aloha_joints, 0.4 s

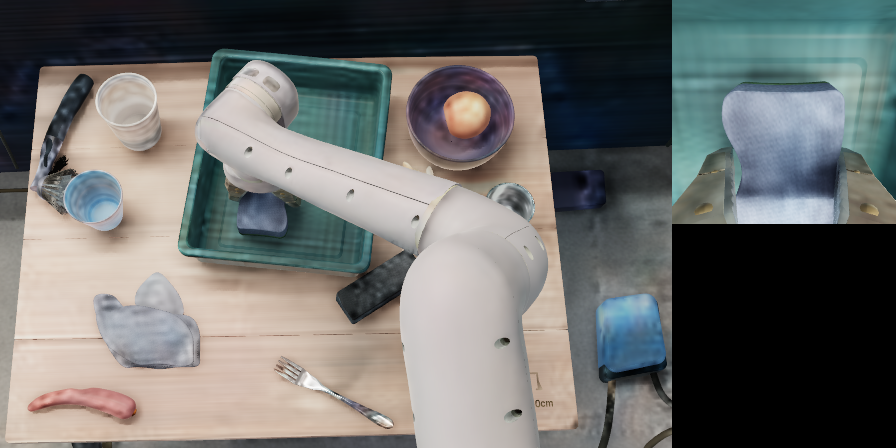R joints 9 63 56 56 -51 82 -116, 670 100 39, 0 0 -100, 13 99 0, 72. Camera 164 7 1322, 34 -1 -94, -2 -100 0
[0.165, 1.099, 0.983, 0.977, -0.885, 1.427, -2.030, 0.47]

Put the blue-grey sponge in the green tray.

[0.172, 1.115, 0.947, 0.887, -0.866, 1.448, -2.101, 0.32]
